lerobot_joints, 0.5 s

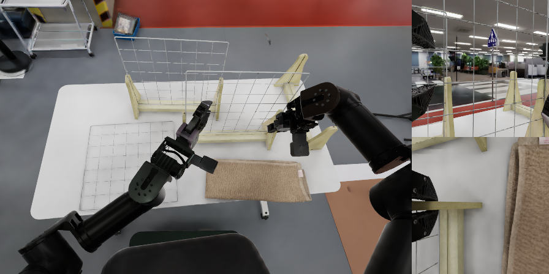R joints -76 -49 81 -65 70 -61 29, 552 -349 92, 26 1 -97, -4 100 0, 12. L joints -23 21 -54 -101 -65 23 -7, 567 -75 233, 85 -52 -3, -3 1 -100, 54. Camera 135 -5 866, 44 -8 -89, -3 -100 7
{"right_j1.pos": -76.5, "right_j2.pos": -48.7, "right_j3.pos": 81.0, "right_j4.pos": -64.7, "right_j5.pos": 70.0, "right_j6.pos": -61.2, "right_j7.pos": 28.8, "right_grip.pos": 13, "left_j1.pos": -23.5, "left_j2.pos": 20.8, "left_j3.pos": -53.8, "left_j4.pos": -100.8, "left_j5.pos": -65.2, "left_j6.pos": 22.9, "left_j7.pos": -6.8, "left_grip.pos": 57}

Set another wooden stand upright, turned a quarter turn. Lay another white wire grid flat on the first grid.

{"right_j1.pos": -76.5, "right_j2.pos": -48.6, "right_j3.pos": 81.0, "right_j4.pos": -64.7, "right_j5.pos": 70.0, "right_j6.pos": -61.1, "right_j7.pos": 28.8, "right_grip.pos": 0, "left_j1.pos": -29.7, "left_j2.pos": 21.2, "left_j3.pos": -50.9, "left_j4.pos": -115.5, "left_j5.pos": -67.4, "left_j6.pos": 26.9, "left_j7.pos": -24.4, "left_grip.pos": 32}
